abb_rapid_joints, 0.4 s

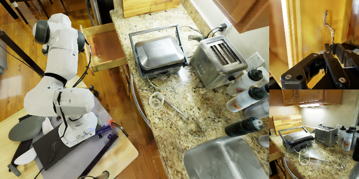R joints 52 75 36 -77 -90 99 55, 290 591 -125, 69 -26 -68, -64 23 -74, 14. Camera 90 -339 871, 27 33 -90, 77 -64 0
MoveAbsJ [52.3,75.0,35.9,-77.3,-90.2,99.3,55.2], vmax, fine, tool0;
g_MoveTo 13.9;

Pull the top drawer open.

MoveAbsJ [52.7,76.2,37.0,-75.6,-90.1,97.3,56.0], vmax, fine, tool0;
g_MoveTo 0.0;
